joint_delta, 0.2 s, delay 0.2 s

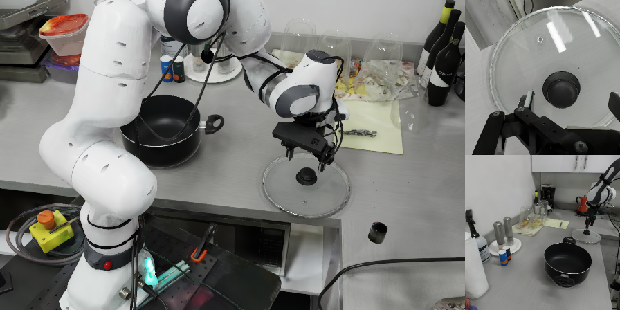R joints -10 24 -15 -128 9 150 -27, 488 -236 93, -3 -1 -100, 8 100 -1, 87. Camera -427 -522 1027, 63 35 -69, 49 -87 0

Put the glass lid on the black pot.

R487514513514517513480500
